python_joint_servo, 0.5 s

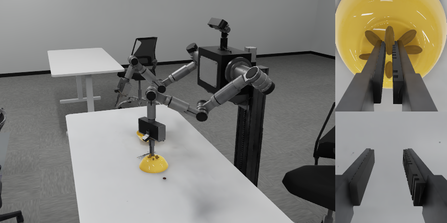R joints 145 -76 -89 -82 12 113 -3, 547 -388 153, 42 0 -91, -1 -100 0, 24. L joints -130 -119 100 -70 16 115 -43, 491 201 79, 1 0 -100, 38 -92 0, 6. Camera 940 1680 869, -32 -88 -34, -94 34 0
right.servo_j([2.536, -1.322, -1.546, -1.424, 0.215, 1.968, -0.057])
right.gripper.move(0.024)
left.servo_j([-2.270, -2.075, 1.745, -1.216, 0.281, 2.000, -0.746])
left.gripper.move(0.006)

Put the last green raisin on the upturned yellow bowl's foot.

right.gripper.move(0.025)
left.servo_j([-2.275, -2.071, 1.743, -1.183, 0.271, 1.977, -0.753])
left.gripper.move(0.010)
